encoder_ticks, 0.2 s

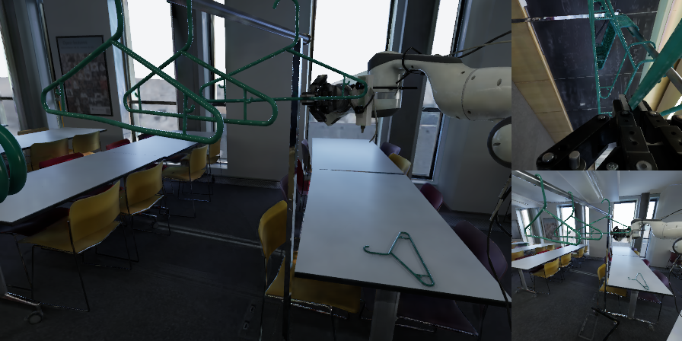R joints -7 25 -3 -69 92 69 0, 627 182 671, -19 98 3, 8 -1 100, 9. Camera 56 728 710, 79 -55 -28, -57 -82 1
1963,2334,2012,1262,3098,2831,2052,9

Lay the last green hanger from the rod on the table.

1954,2238,1982,1134,3029,2830,1979,0
